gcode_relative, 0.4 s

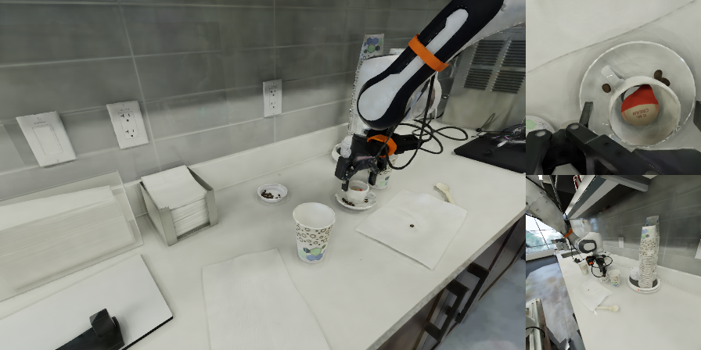R 533 -64 52, 0 1 -100, 38 93 0, 88. Camera 231 544 447, 67 -56 -48, -66 -75 -3

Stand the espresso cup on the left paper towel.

G91 G1 X0.8 Y0.2 Z-0.1 A0.0 B0.0 C0.0 S88.0
